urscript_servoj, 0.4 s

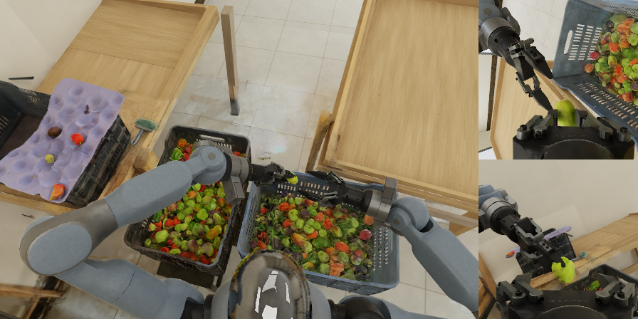R joints -121 8 89 127 102 -16 -35, 376 -107 312, 37 93 -8, 84 -37 -41, 94. L joints 80 57 -65 -118 -34 -27 15, 386 -68 312, 19 -74 -64, -10 64 -76, 26. Camera -5 1 1161, 47 9 -88, 4 -100 -8
servoj([-2.1187, 0.1370, 1.5507, 2.2168, 1.7761, -0.2762, -0.6036]) # right
rq_move(24) # right
servoj([1.3914, 1.0005, -1.1410, -2.0522, -0.5965, -0.4730, 0.2619]) # left
rq_move(191) # left

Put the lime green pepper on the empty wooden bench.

servoj([-2.1229, 0.0981, 1.5375, 2.2236, 1.7884, -0.2428, -0.5755]) # right
rq_move(65) # right
servoj([1.4056, 0.9840, -1.1613, -2.0522, -0.5920, -0.4637, 0.2801]) # left
rq_move(206) # left
